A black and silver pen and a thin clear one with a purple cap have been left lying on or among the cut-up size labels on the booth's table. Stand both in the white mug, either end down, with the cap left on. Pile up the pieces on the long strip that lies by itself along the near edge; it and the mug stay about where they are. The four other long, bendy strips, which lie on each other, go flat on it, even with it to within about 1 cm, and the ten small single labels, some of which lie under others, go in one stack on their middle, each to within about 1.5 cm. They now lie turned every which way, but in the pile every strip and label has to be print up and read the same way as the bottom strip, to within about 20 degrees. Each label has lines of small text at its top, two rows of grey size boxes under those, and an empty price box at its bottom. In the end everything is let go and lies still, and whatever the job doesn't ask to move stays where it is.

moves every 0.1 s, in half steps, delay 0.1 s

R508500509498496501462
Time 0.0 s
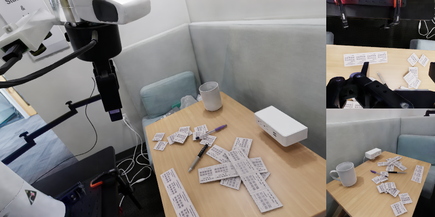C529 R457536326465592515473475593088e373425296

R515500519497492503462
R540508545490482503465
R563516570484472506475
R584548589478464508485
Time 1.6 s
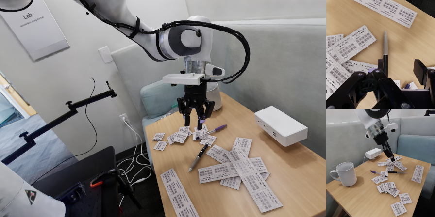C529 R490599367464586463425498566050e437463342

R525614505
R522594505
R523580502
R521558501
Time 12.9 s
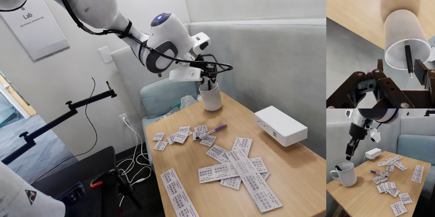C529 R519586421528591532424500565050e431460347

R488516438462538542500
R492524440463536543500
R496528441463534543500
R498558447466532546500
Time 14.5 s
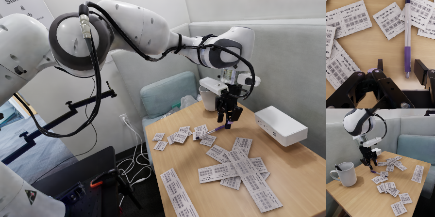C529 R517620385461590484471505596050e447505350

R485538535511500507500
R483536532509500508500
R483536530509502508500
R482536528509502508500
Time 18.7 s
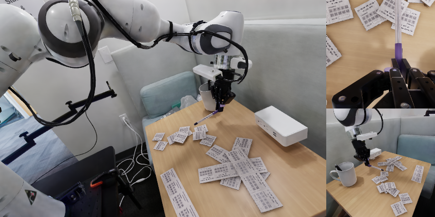C529 R519605399469595489463499593011e443494353

R487330578525452448490
R480368571529450447490
R479404559533450449490
R477422550536450452490
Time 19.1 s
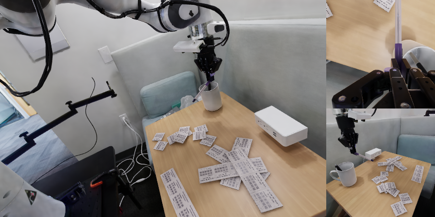C529 R520579419500600501440499580011e429468356

R477430545540450454490
R476428546543450457490
R476426543548450461490
R478424539551450461490
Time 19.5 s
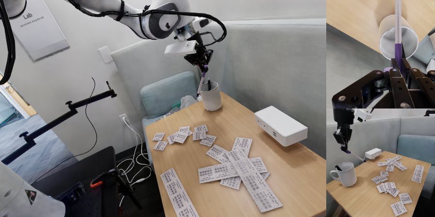C529 R517573429518595524422499562011e425457351

R484426528553450464490
R493434516549454468490
R501442502537466472490
R509450498534468475490
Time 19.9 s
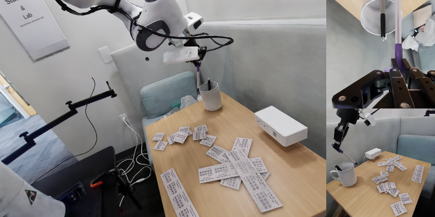C529 R514567436520583553409496542011e430453340

R513458497526478478490
R515462506535472479490e578536390
R521470506538472480490e593562374
R526474507542470481490
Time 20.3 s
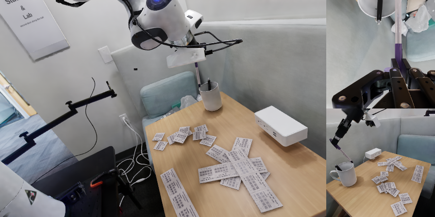C529 R512562437516572568404497527011e439456325

R537492501537476485490
R540510498531484487490
R531548503520490489490
R523576509514494491490
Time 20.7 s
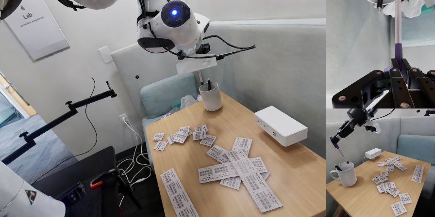C529 R514563436511559580401497515011e450467311

R521600506506498492490
R524610501504502492490
R526606497502504493490
R529598494501504492490
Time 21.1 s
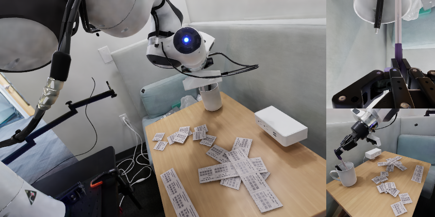C529 R513579437508557582401496513011e456480308

R530578496501504492490
R530564496501504492490
R530540496500504490490
R530524496498504491490
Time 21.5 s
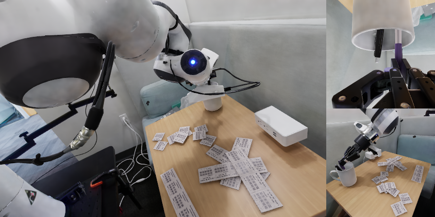C529 R513591436508556582401496513011e459491308

R529510497498504491490
R527500496498502491490
R526498497497502490490
R525498495497502490490
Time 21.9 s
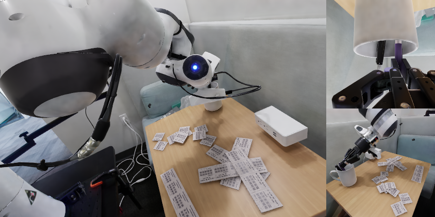C529 R514592437509555583401496513011e460493308

R522500495496502493490
R522500495496502493490
R519502495496502493490
R513502497496502495490
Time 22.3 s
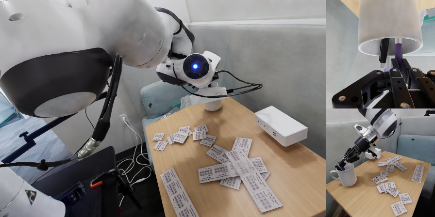C529 R516591436511556582401499514011e460493308

R506504498
Re502504499
hold
R499504498
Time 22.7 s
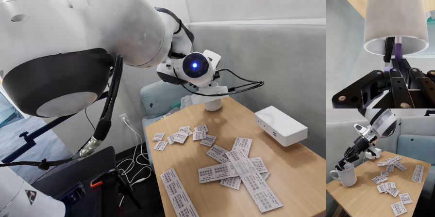C529 R517591436512556582401502514011e460494308

R497502497
R497500497
R499498496
R499498496
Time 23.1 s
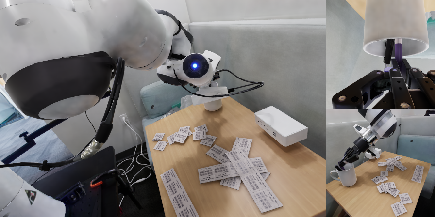C529 R517592436512556582401500514011e460494308

R499498496
R499500496
R496500495
R497500497
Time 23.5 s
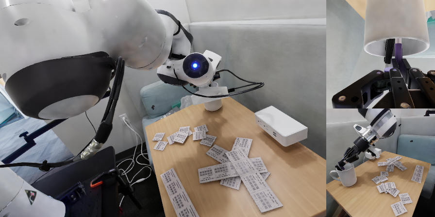C529 R517592436512556582401500515011e460494308

R496498498
R496498498
R496498498
R496498498
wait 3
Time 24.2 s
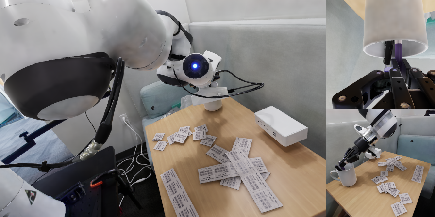C529 R517592436512557582401500515011e460494308

hold
hold
hold
hold
hold
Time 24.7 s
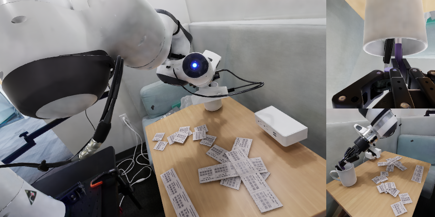C529 R517592436512557582401500514011e460494308

hold
R500500500500500500540
R500500500500500500540
R500500500500500500540
R500500500500500500540
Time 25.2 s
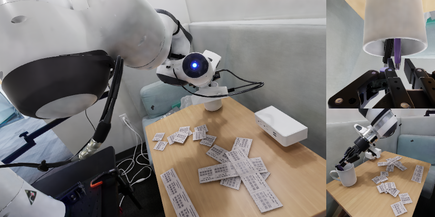C529 R517592436512557581401500514031e460494308

R500500500500500500540
R500500500500500500537
R500500500500500500527
R500500500500500500518
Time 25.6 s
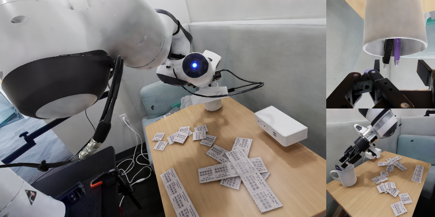C529 R517592436512557581401500514068e460494308

R500500500500500500509
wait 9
R500492500
R502482499
R500472482496498501500
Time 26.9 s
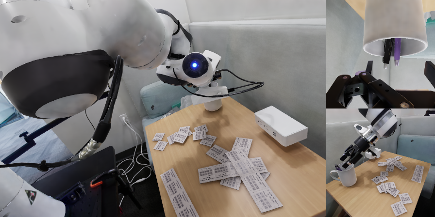C529 R517591436512557581401500514078e459492308

R499464464491498502500
R499470426483494504500
R497478396474490506500
R495486364465488508500
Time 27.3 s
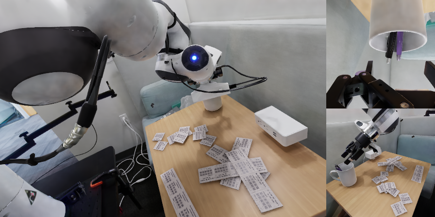C529 R518588431511560579401501513078e458486307

R494488345459488507500
R490488337455486506500
R484490339453484505500
R481492345453484505500
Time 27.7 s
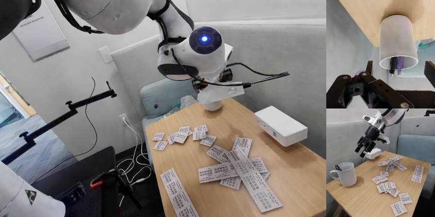C529 R520588407506574567400500508078e451468306

R479494349453484505500
R479500352454484504500
R479508354454482504500
R477538356456482503500
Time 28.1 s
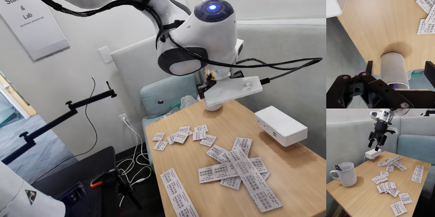C529 R521587378501589545400500502078e443455309

R478568357456482503500
R479604362456482503500
R482630365457480502500
R485642375460480502500
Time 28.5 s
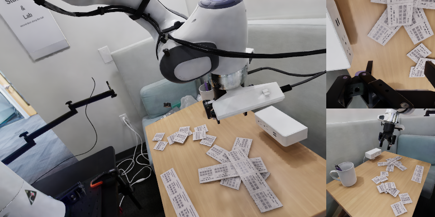C529 R520596352499597523400499496078e441453311

R491650385462480501500
R499642410467482498500
R504634432475484498500
R509614467483486498500
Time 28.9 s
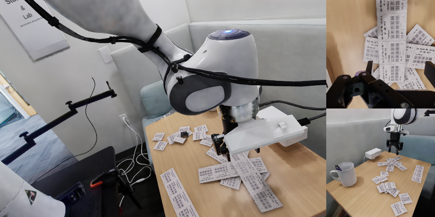C529 R518612331497600504400497491078e445459313

R511598491490488498500
R512576511495490497500
R509560521497490497500
R508546525499490498500
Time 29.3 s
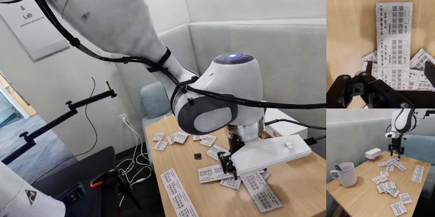C529 R519620327498600500401498490078e449465315

R505540525500492500500
R503536526500492500500
R502536524500492500500
R499536524500492500500
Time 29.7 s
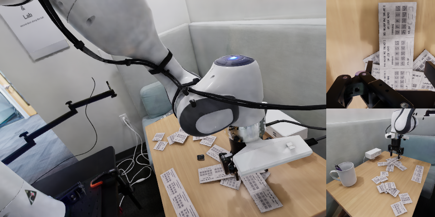C529 R519621327498600500401498490078e450466316

R499536524500492500500
R499534521500494500500
R501526517
R503514510
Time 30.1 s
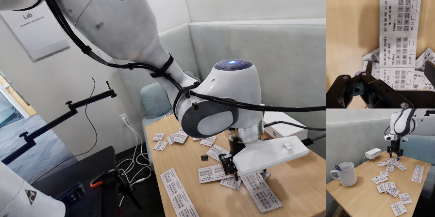C529 R519625330498600499401498487078e451469317

R503502503
R503494500
R500492500
R497494500
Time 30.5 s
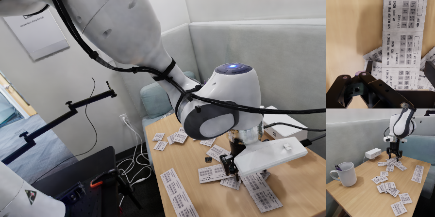C529 R520626330498600499401498486078e451470317

R496494498
R496494498
R494494499
R494494499
R494494499
R494494499
R493496501
R493498501
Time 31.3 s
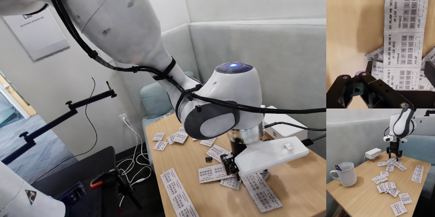C529 R520625330498600500401498487078e451470317

R494498499
hold
hold
hold
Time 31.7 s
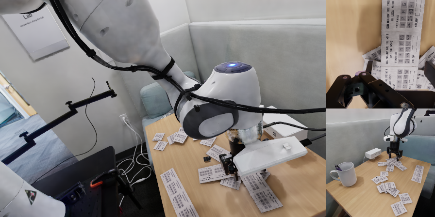C529 R519625330498600500401498487078e451469317

hold
hold
R500500500500498500461
R500500500500498500461
R500500500500500500463
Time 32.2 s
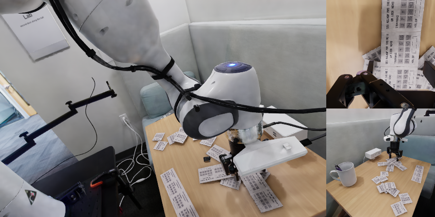C529 R519625330498600500401498487065e451469317

R500500500500500500474
R498502501501500502483
R498504501501500502484
R498504501500500500484
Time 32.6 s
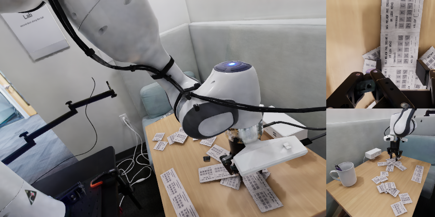C529 R519625330498600500401498487054e451469317

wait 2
R500494500
R500484500
R497460500
R494438499
R466424500498496501490
R436418498497492503490
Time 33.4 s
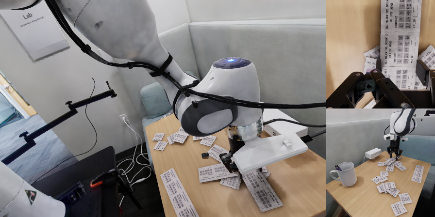C529 R519622330499600500401499487054e449466316

R397436497496488501490
R370452496494484499490
R356468494495482497490
R353478491493482495490
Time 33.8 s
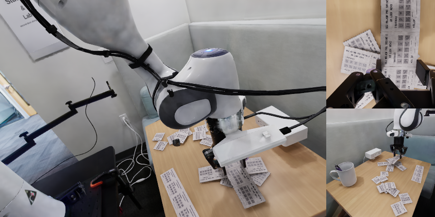C529 R507615331497600499402497482054e443457317

R355480487494484492490
R361480488494484492490
R363478488494486492490
R367476490494488492490
